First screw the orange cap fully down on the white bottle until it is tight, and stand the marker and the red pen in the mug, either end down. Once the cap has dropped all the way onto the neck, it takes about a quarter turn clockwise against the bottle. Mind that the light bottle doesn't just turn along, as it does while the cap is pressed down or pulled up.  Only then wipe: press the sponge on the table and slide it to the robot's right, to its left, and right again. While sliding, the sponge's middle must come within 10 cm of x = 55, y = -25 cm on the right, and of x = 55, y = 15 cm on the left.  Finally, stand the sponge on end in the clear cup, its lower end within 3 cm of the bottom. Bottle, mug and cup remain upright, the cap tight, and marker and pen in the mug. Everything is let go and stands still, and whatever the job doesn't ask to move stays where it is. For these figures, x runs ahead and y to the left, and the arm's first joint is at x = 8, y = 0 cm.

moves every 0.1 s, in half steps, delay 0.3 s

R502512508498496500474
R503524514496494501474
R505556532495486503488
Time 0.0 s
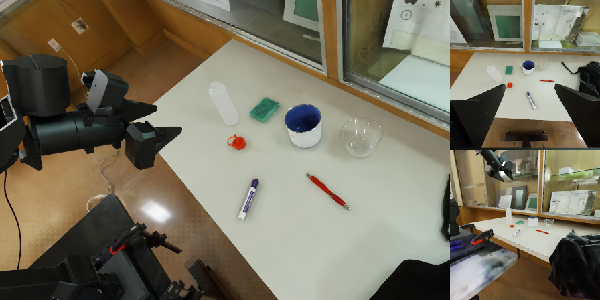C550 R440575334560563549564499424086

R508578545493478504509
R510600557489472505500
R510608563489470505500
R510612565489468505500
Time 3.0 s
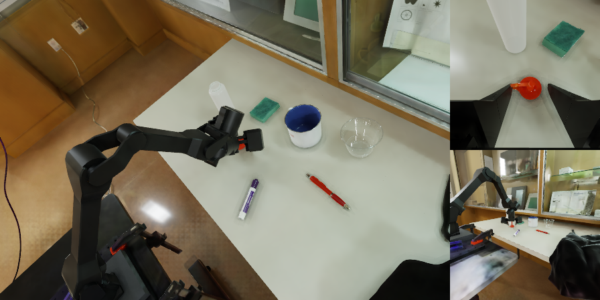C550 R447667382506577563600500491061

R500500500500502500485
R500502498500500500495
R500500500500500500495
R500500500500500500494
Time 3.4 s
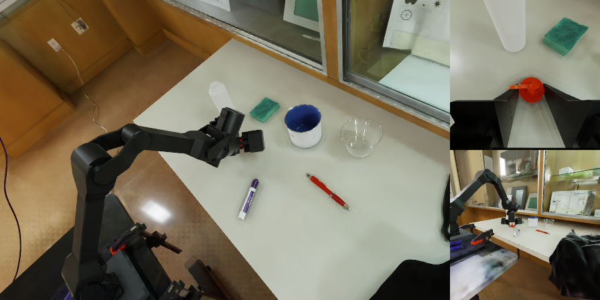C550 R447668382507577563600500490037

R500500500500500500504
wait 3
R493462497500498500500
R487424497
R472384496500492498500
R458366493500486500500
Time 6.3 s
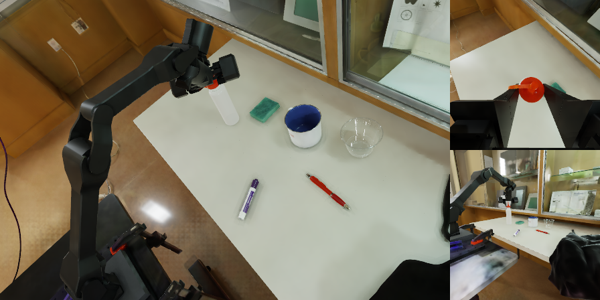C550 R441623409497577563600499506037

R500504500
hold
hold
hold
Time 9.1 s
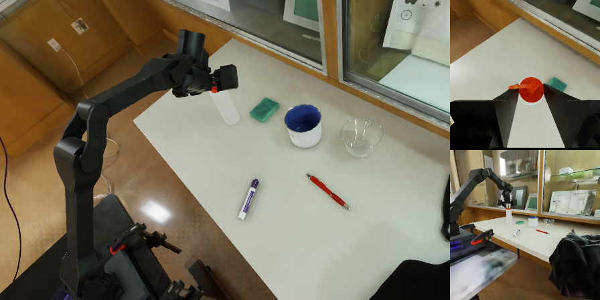C550 R441629410517577561597499474038

R503500497501562504500
R502500498500554502500
R503500497502542502500
R501500496502536502500
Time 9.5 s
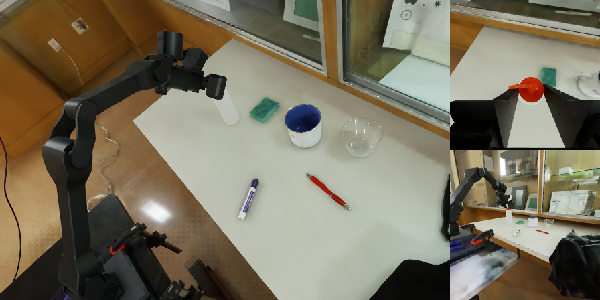C550 R442629411544577545572499430038

R500500498500524502500
R500500498500514500500
R500500500500506500519
R500502500500502500519
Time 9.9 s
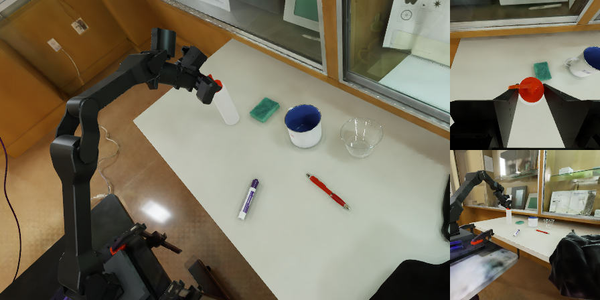C550 R443629410554577533552500414038

R500502500500500500511
hold
hold
hold
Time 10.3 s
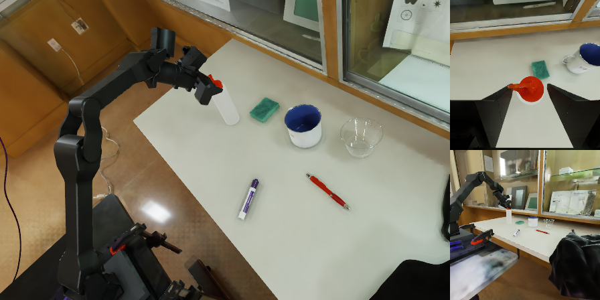C550 R443630410555577531551499414058

hold
R500500500500488500510
R500498502500476500510
R500500502498448498506
R497498505497426497500
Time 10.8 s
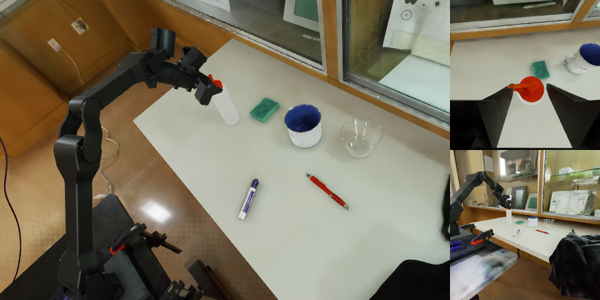C550 R443630410554577532552499415061

R497498505499412496500
R494498501499408496500
R494500499497410497500
R494500501499414496500
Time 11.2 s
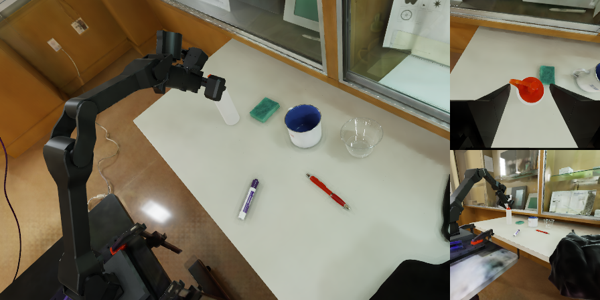C550 R442629411534578553585499447068

R496500501499438496500
R496498501500458498500
R498498500500482498500
R498498500500494500500
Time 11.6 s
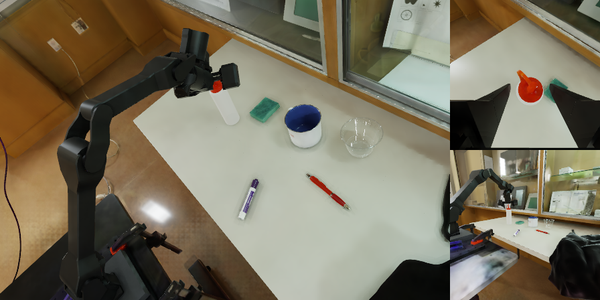C550 R441629410498577564600499503068

hold
hold
hold
hold
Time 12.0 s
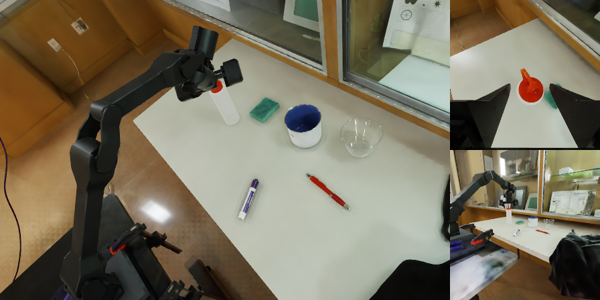C550 R441629410495577563600500508068

R502500500500500500480
R502500502500500500480
R500500502500500500479
R500502500500500500491
R500502498500500500493
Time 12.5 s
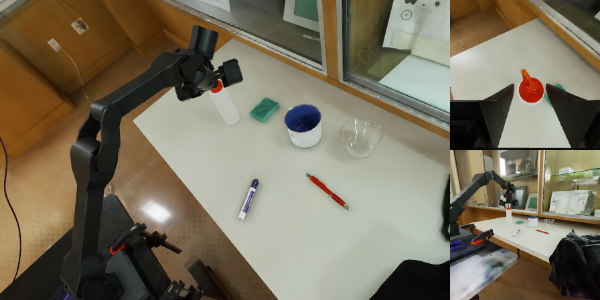C550 R441629410495577563600500508042

R500500500500500500495
R500500500500500500495
R500500500500500500495
R502502500500508500505
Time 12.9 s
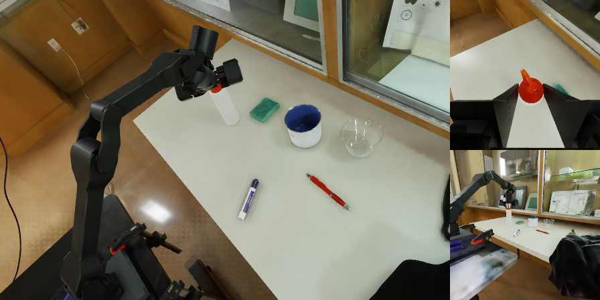C550 R441629410495577563600500508039

R500500500500514500500
R502500502500534502500
R502502500500550502500
R502502500503566503500
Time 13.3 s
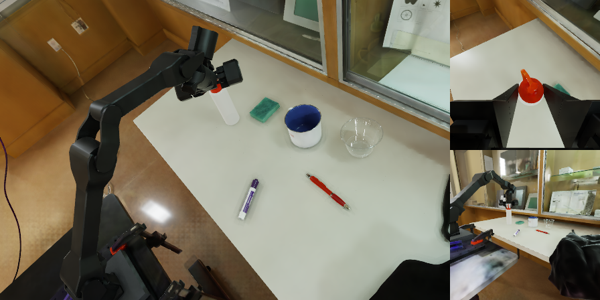C550 R441629410500577564600499501039

R506500499503576503500
R506500499503578503500
R503502497501574504500
R503502495500564502500
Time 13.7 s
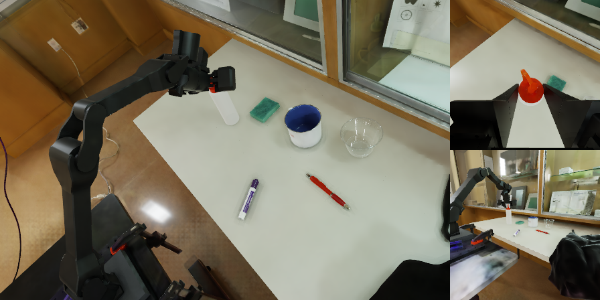C550 R442629411524577559593500463039

R503500497500556502500
R503502497502544502500
R503502497502536502500
R502502498500524502500
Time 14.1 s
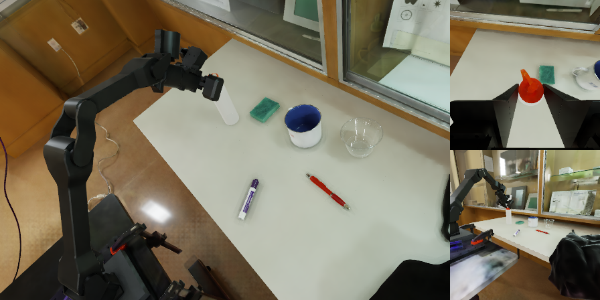C550 R442629411549577540563500423039

R500502498500514502500
R502502498500506500518
R500502500500502500518
R500500500500500500511
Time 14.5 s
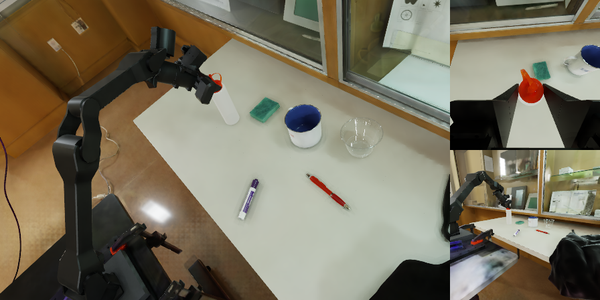C550 R443629410554577532551500414042

hold
hold
hold
hold
